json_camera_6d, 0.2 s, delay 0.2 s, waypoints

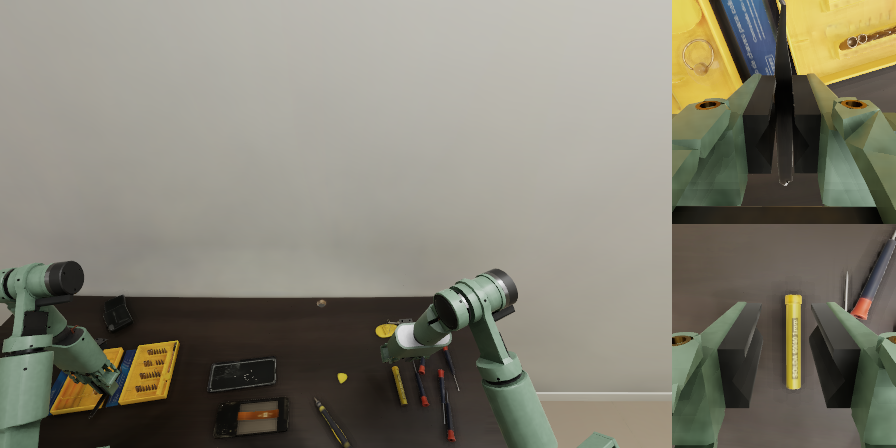R 146 301 727, -5 55 84, 100 -5 9, 25. L -514 364 716, 4 80 60, 99 5 -13, 8. Base. Camera 793, 1 -80 -61
{"right": {"position": [0.146, 0.301, 0.727], "rotation": [-0.087, -0.837, 0.541, 0.995, -0.048, 0.085], "gripper": 0.025}, "left": {"position": [-0.514, 0.364, 0.716], "rotation": [0.130, -0.596, 0.792, 0.991, 0.049, -0.125], "gripper": 0.008}, "base": [0.000, 0.000, 0.000]}

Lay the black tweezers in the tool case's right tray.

{"right": {"position": [0.146, 0.301, 0.727], "rotation": [-0.078, -0.831, 0.550, 0.996, -0.037, 0.085], "gripper": 0.024}, "left": {"position": [-0.501, 0.328, 0.767], "rotation": [-0.107, -0.604, 0.790, 0.993, -0.106, 0.054], "gripper": 0.003}, "base": [0.000, 0.000, -0.002]}
